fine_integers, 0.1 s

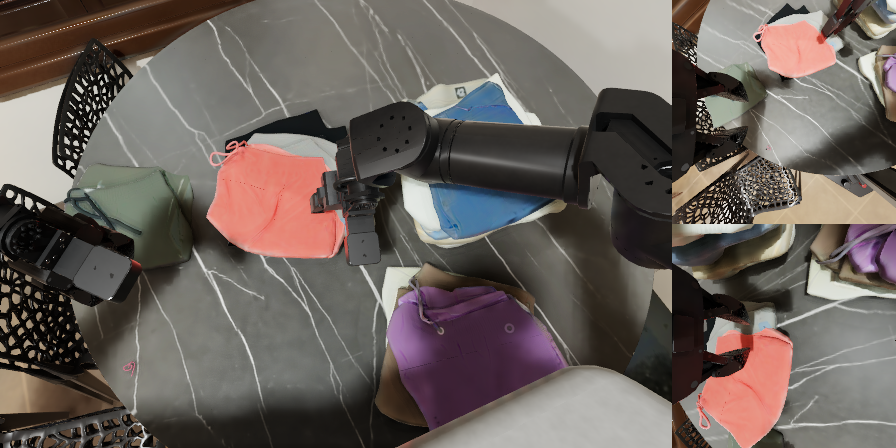R 540 17 90, 26 11 -96, -3 99 10, 45. L 404 358 223, 9 -5 -99, -85 52 -10, 46. Camera 164 62 844, 41 -5 -91, -12 -99 0
53955,1683,9018,-240,28740,1551,4536,40428,35755,22271,-15140,26919,-1379,4639

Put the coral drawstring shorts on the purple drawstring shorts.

53625,1613,8384,-228,28761,1557,4623,40416,35756,22248,-15117,26924,-1380,4604
